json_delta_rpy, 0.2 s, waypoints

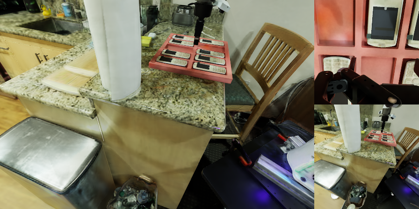R 620 65 68, 0 0 -100, -73 68 0, 88. Camera 31 608 335, 64 -38 -66, -46 -88 6

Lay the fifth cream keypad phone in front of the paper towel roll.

{"arm": {"position": {"x": -107.8, "y": 27.8, "z": -4.7}, "rotation": {"roll": -0.1, "pitch": 0.0, "yaw": -1.5}}}
